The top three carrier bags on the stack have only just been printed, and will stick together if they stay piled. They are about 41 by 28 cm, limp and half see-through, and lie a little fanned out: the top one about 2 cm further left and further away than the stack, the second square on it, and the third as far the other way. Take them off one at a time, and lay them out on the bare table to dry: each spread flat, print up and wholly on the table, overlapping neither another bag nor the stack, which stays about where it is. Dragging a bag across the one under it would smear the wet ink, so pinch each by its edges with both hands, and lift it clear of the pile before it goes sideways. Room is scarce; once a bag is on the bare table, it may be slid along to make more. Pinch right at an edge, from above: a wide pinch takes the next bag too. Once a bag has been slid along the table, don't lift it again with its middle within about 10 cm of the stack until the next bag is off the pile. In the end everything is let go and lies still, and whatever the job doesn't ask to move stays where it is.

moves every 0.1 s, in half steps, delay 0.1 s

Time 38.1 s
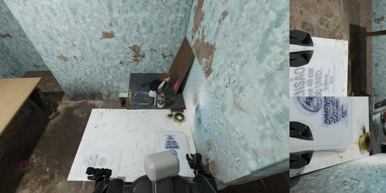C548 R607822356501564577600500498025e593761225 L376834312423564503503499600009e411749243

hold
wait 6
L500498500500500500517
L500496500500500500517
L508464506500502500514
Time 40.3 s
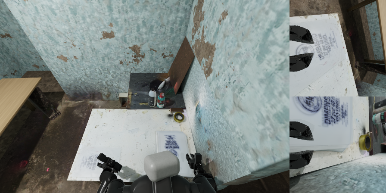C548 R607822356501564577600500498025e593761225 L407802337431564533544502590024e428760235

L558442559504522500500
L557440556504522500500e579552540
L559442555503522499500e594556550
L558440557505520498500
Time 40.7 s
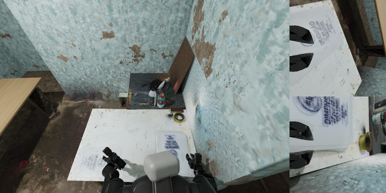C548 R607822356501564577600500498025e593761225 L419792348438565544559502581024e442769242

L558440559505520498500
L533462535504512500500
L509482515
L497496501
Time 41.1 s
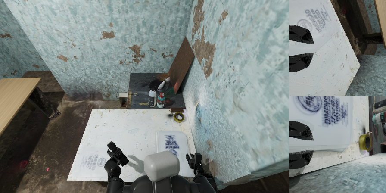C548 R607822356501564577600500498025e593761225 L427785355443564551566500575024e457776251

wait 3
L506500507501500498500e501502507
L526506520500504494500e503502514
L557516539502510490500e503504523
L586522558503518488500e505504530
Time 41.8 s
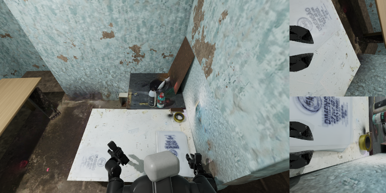C548 R607822356501564577600500498025e593761225 L432786359446566553568497573024e457776254

L617528569502524486500e503506538
L638530573502526486500e504504547
L661532572502530486500e505504550
L678534566501534487500e504502554
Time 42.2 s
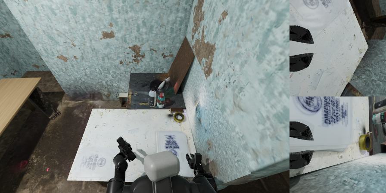C548 R607822356501564577600500498025e593761225 L458792373463570562579488561024e458777261

L688534553501536492500e505500556
L693536538502536496500e505498556
L689540521500538500500e505496556
L678544505500538504500e504494554
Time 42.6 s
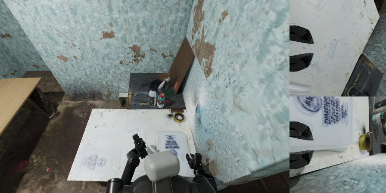C548 R607822356501564577600500498025e593761225 L496800381483571569590483540024e459777272

L660548491501536507500e501492550
L643554480504536510500e500492548
L617558473505532515500e498490545
L596560469504528517500e498490540
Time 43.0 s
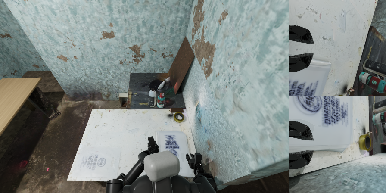C548 R607822356501564577600500498025e593761225 L525810378495568573598488517024e460775281

L573554470506526516500e498490536
L553550472506522516500e497492529
L533544477505518515500e496492524
L521534485504514510500e497494518
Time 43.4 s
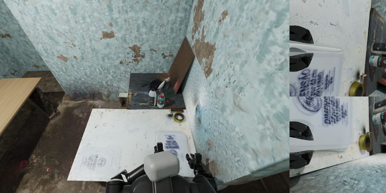C548 R607822356501564577600500498025e593761225 L537820373501566576600497502024e460774287

L509520493504508506500e497496512
L501508498e500498506
hold
L497500503
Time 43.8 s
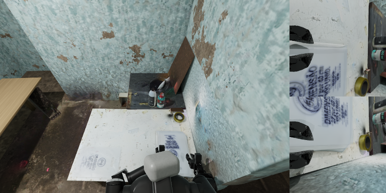C548 R607822356501564577600500498025e593761225 L539822372502564576600499498024e459773289

L497500503
hold
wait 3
R500502504 L502504505
R499506508 L502506510
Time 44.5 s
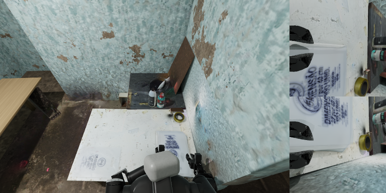C548 R607822356501564577600500498025e594761226 L538823372501564577600500498024e459773289

R498506510e536496507 L502506510
R498504510e548490505 L505504509
R500506506 L505504509
R496508505 L504502510
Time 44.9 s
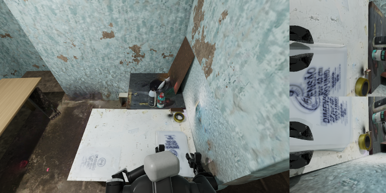C548 R608823358502564577600500498025e600760227 L538824374501564577600500498024e460773290

R497506507e532492507 L502502510
R496504509e543490507 L502502510
R498506506 L503504508
R497506503500496500500 L503502508
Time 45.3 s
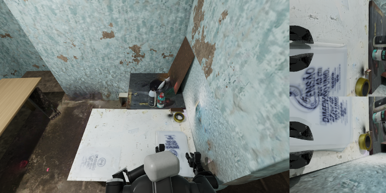C548 R607824359502564577600500498025e604759228 L539825375501564577600500498024e461772290

R498506504 L502502505e502496512
R499508502 L501504503e501496513
R497508501e526492506 L500508500
R497506503e530490506 L498510499
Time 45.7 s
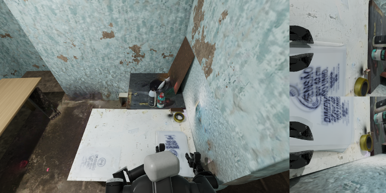C548 R607825360501564577600500499025e606759228 L539826376502564577600500498024e461772292

R497510501 L500510500
R496510498 L502508501
R497506501 L502504501
L503502499
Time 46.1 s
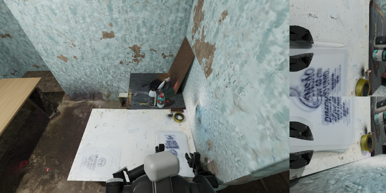C548 R607827360501564577600500499025e608758229 L539827377501564577600500498024e461772292

hold
hold
hold
hold
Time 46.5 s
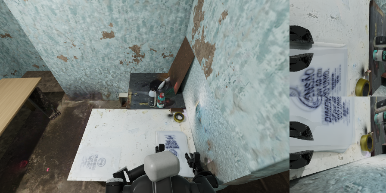C548 R607827360501564577600500499025e608758229 L539827377501564577600500498024e461772292

hold
hold
hold
hold
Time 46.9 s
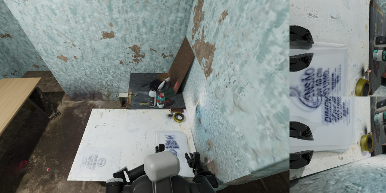C548 R607827360501564577600500499025e608758229 L539827377501564577600500498024e461772292

R500500500498500499475 L501500498499498502476
R500500500498500499475 L501500498499498502476
R500498500500500500484 L498502499500500500484
R504500500500502500492 L495502502500500500492
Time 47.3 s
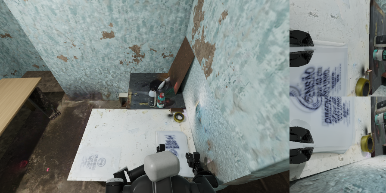C548 R606827360500564577600500500009e609758229 L540827376501564577600500498009e462772292

R504500500500502500492 L495500502499500502492
R504500500501502498492 L496500500499498502492
R504500500
R504500500
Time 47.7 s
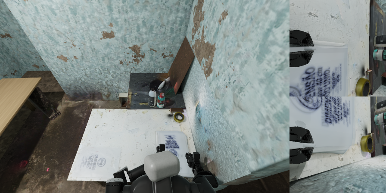C548 R606827360500564577600500499009e608758229 L540827376501564577600500498009e462772292

hold
hold
hold
hold
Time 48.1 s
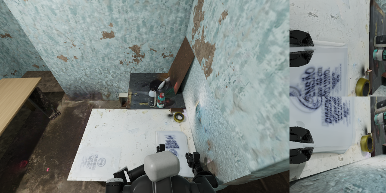C548 R606827360500564577600500499009e608758229 L540827376501564577600500498009e462772292

hold
hold
R503482499 L497484501
R503462499 L497466501
R503436503 L498440504
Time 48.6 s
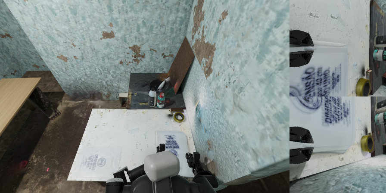C548 R606824359501565576600500499009e609757229 L540825376501565576600500499009e461772293

R502422505e521486496 L498422504
R504416506e522486499 L500416506
R505418504 L502418505
R502448505 L500452504
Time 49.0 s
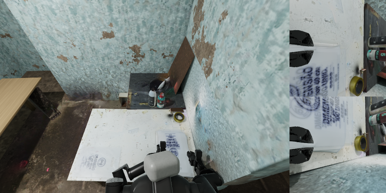C548 R606810359501565576600500499009e611756228 L539810375500565576600501499009e460771295

R504478506 L501478507
L499496502
L499496502
hold
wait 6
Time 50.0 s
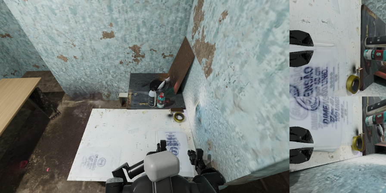C548 R607807360501564577600500499009e612756228 L540807376501565576600500499009e459770296

R488500504 L488500504
R478502506500498500492 L476500505
R470500509 L467502506
R470502509 L467502506
R480500507 L479502504
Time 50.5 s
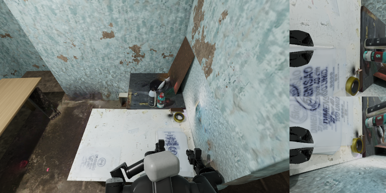C548 R602808361500564577600500500009e611757230 L535807377501564576600500499009e456770296

R481500505e509502510 L479504504
R478502506500498500492e511502511 L475504503500498500492
R470502509 L466504503e481504483
R471504507 L468504504
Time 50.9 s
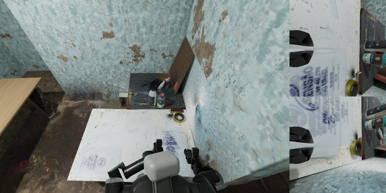C548 R597807363499564577600500501009e611758231 L530807378500564577600500499009e453769295

R481504505 L477504503
R481502505 L477506503
R476504505498498499492 L473506502500498500492
R471504507 L466506503
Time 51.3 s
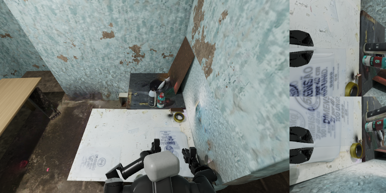C548 R593808364499564577600501501009e610760233 L526807379500564577600500500009e449770293

R470502509 L468506504
R481502505e507502509 L477504503e494504484
R481502505e509502510 L477506503500496500492e495506481
R478506506501498498492 L475506503
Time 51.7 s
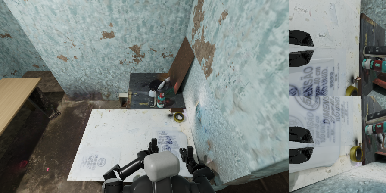C548 R588808365498564577600501502009e610762236 L521808379499564577600500501009e446769292

R473506508 L470506505
R471508507498496499492 L466506503
R481506505 L478506501
R481504505 L477506503e496504483
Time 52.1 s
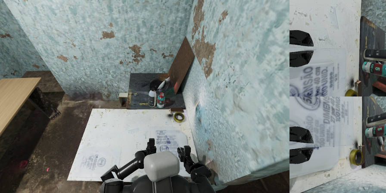C548 R583809367497564577600500504009e609763239 L516809380499564577600500502009e443769290

R476506505 L474506504498498499492e493504480
R471506507 L466506503
R471506507500498500492 L468506504500496500492
R481504505 L478506501
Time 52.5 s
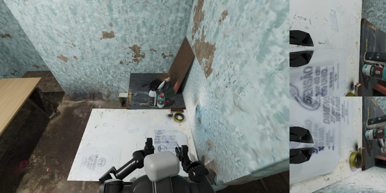C548 R578810368497564577600500504009e608765241 L511809381498565576600500503009e441769287

R481504505 L480506502
R475506507e504506517 L474504504
R468506508500498500492e505506519 L466506503
R471506507 L468506504500498500492e488500482
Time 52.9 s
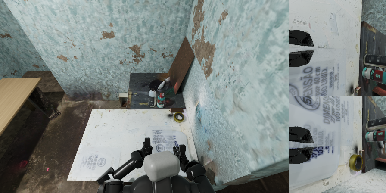C548 R574811369497564577600500504009e607766243 L506810382497564576600500504009e438769286

R481502505 L480506502e498504484
R481502505500498500492 L478506501
R478506506 L475504503500498500492
R471506507498496499492 L468506504
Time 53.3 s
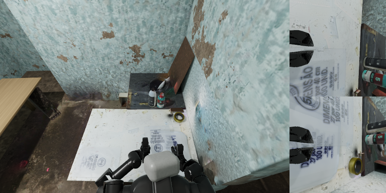C548 R569811371496564577600500505009e606768246 L502811383497564576600500505009e435768284

R471506507 L468506504
R480502507 L477506503
R481504505 L478506501500496500492
R476506505e506504518 L475506503
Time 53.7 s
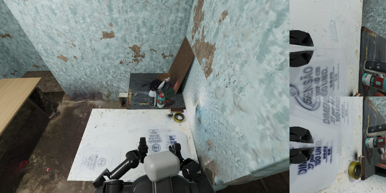C548 R565812372495564576600500507009e604769249 L497811383496564576600500506009e432767283

R469506507500498500492e505504519 L468508504
R469506507 L468506504
R481504505 L478504501
R481502505 L477504503500498500492
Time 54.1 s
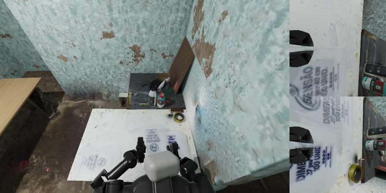C548 R560813373494564576600500507009e604771252 L492812384495564576600500507009e429766282

R476504505500498500492 L475506503
R471504507e500504522 L468508504
R469506507500496500492e501504524 L468508504500496500492
R481504505 L478506501
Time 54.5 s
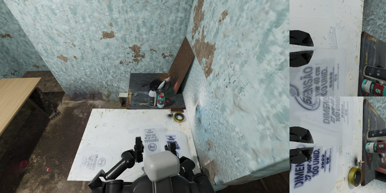C548 R555813375493564577600501508009e602772255 L487813385494564576600500508009e427764281

R480504502 L478506501
R474506506 L472506504
R468506508 L466506503
R469506507498496499492e500504526 L466508503499498502492
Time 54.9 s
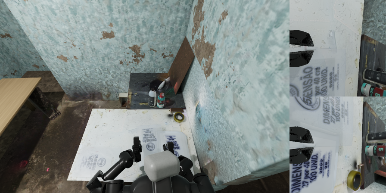C548 R551814376493564577600501509009e601773258 L482813386494564576600499509009e424763280

R480502502e510500522 L478506501
R481502505 L480506502
R474506504 L473508502500498500492
R469506507 L466508503
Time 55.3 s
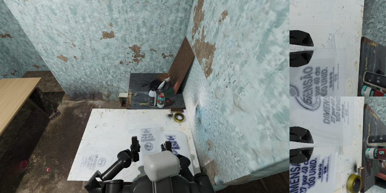C548 R546815378492564576599500510009e600773262 L478814386493564576600500509009e422761279

R469506507e499502523 L466508503
R479502504e509500521 L478506501500498500492
R481502505501496498492 L478508501
R476504505 L473508502498498499492
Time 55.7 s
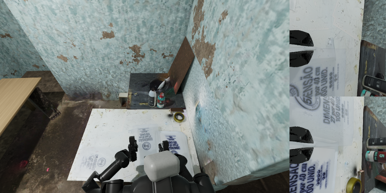C548 R542815379492564576599500511009e598774265 L473814387492564576599500510009e419760278

R469506507500496500492 L466508503
R469506507 L466508503500496500492
R479504504 L478508501
R480504502e506498522 L478508501
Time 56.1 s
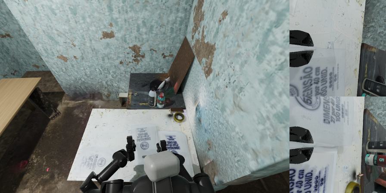C548 R537816380491564576599500512009e597775268 L468815388491565576599500512009e417758277

R476506505e506498526 L472508504
R469508507500496500492 L468510504
R469508507 L467510501
R480504502 L478508501499498502492
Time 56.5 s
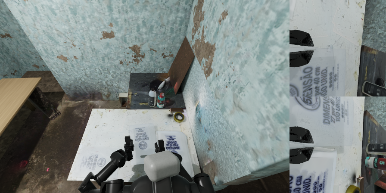C548 R532817382490564576599500513009e596775272 L463816389491564576599499512009e415757276

R481506503498496499492 L478512501
R479512504e503498525 L475516503
R472516505e502498527 L471516503500498500492
R472516505 L469516502
